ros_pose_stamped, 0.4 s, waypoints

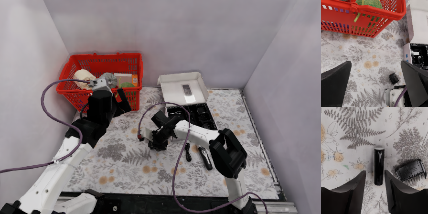R 286 49 33, -6 49 -87, 100 10 -2, 32. L 356 222 302, 91 3 -41, 15 -95 28, 85. Camera -86 41 858, 62 -1 -79, 2 -100 2
right_pose: {position: {x: 0.2860, y: 0.0485, z: 0.0330}, orientation: {x: -0.651, y: -0.714, z: -0.166, w: 0.195}}
right_gripper: {position: 0.0324}
left_pose: {position: {x: 0.3558, y: 0.2222, z: 0.3023}, orientation: {x: 0.826, y: 0.143, z: 0.539, w: 0.078}}
left_gripper: {position: 0.0850}

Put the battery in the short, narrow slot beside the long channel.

right_pose: {position: {x: 0.2913, y: 0.0509, z: 0.0189}, orientation: {x: -0.651, y: -0.713, z: -0.175, w: 0.193}}
right_gripper: {position: 0.0312}
left_pose: {position: {x: 0.3558, y: 0.2222, z: 0.3022}, orientation: {x: 0.827, y: 0.142, z: 0.539, w: 0.078}}
